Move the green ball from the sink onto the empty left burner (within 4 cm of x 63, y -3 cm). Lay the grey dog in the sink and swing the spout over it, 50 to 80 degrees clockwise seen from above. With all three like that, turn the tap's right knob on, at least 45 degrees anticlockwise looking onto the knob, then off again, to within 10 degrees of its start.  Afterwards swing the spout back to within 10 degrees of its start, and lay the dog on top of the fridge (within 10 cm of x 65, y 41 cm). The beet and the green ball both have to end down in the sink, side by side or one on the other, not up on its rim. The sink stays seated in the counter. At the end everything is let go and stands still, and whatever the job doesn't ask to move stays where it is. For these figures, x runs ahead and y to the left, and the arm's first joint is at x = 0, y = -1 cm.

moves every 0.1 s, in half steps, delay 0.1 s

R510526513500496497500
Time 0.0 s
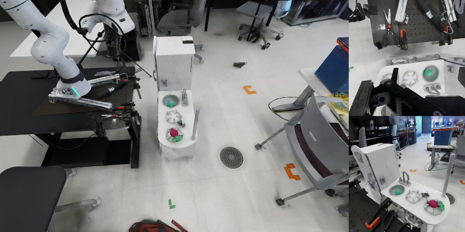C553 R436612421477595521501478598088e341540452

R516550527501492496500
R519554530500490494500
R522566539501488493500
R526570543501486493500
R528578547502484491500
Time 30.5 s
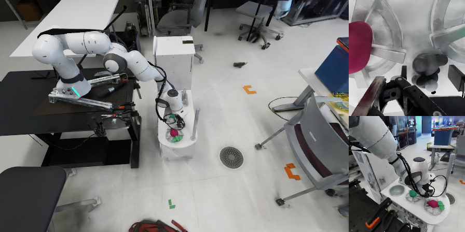C553 R513782439518598498511500599065e418642459

R506504500501508498500
R506500500501506498500
R506500500500506500460
R503500500500506500460
R503500500500506500460
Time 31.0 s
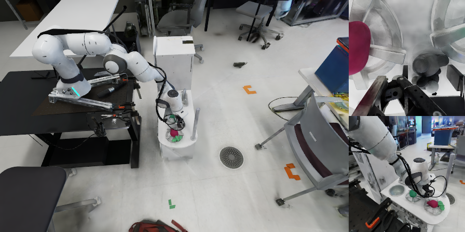C553 R514783439518598498512500599052e418643459

R502500501500504500460
R500500503500502500460
R499500502500500500464
R499500502498500499465
R499500502498500499466
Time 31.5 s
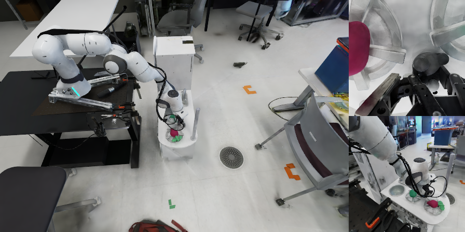C553 R514783439518598498514500599034e418644459

R499500502498500499466
hold
hold
hold
hold
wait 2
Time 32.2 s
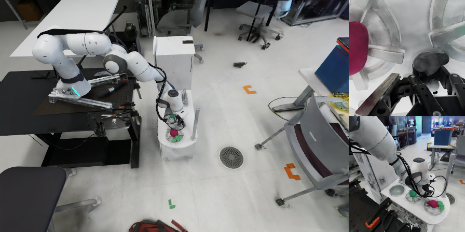C553 R514783439518598497514500599034e418644460

hold
hold
hold
hold
hold
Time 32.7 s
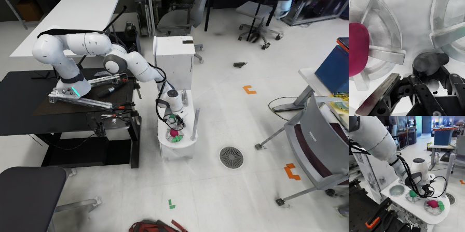C553 R514783439519598497514501599034e418642460

R500464500502496501490
R500428500502494501490
R495386512502478501490
R489354525502462504490
R469354563503452505490
R451366597505446507490
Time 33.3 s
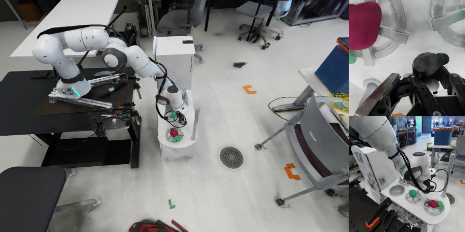C553 R517771439521598497505502600034e420632460

R438406613503448508490
R432442613502452507490
R434468604498454506490
R450482571497466503490
R458486567497466503490
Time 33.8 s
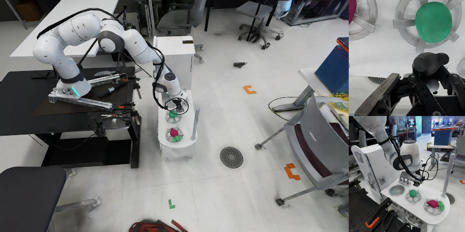C553 R508758460518598504478500598034e420612465

R464486569499464502490
R467484582500460500490
R475482566500468500490
R474482570500468500490
R473484574500466500490
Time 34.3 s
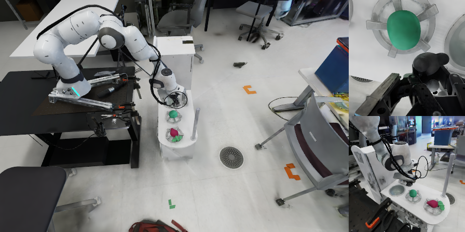C553 R502759472517598507462500593034e420609469

R470484585500462500490
R477484567500468500490
R477488570500466500490
R477492573500464500490
R474496583500460500490
